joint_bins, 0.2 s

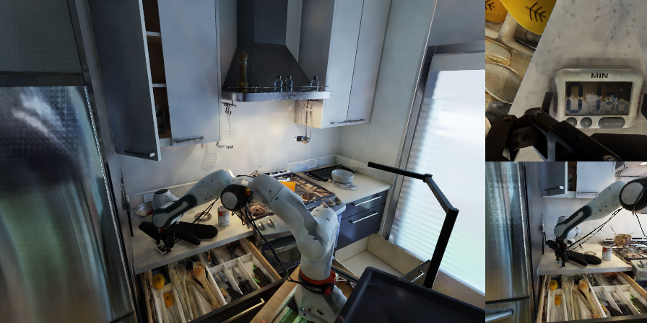R joints 13 60 6 -66 -4 131 102, 739 239 11, 4 6 -100, 99 9 5, 88. Camera -274 707 870, 64 -70 -33, -74 -68 0

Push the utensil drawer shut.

129 108 129 105 126 132 127 255
